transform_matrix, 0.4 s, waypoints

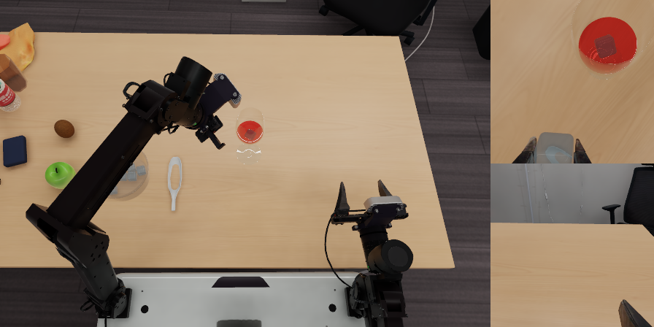R 248 -292 159, 100 7 -2, 7 -100 -3, 88. L 385 69 234, 40 -26 -88, -79 -58 -19, 24. Camera -21 -3 904, 40 -1 -91, -1 -100 1
right matrix: 0.025 0.066 0.997 0.248 -0.030 -0.997 0.067 -0.292 0.999 -0.032 -0.023 0.159; gripper: 0.088
left matrix: 0.461 -0.791 0.401 0.385 -0.770 -0.582 -0.262 0.069 0.441 -0.188 -0.878 0.234; gripper: 0.024

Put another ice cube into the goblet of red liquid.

left matrix: 0.656 -0.631 0.415 0.393 -0.532 -0.776 -0.339 -0.013 0.536 0.001 -0.844 0.238; gripper: 0.018
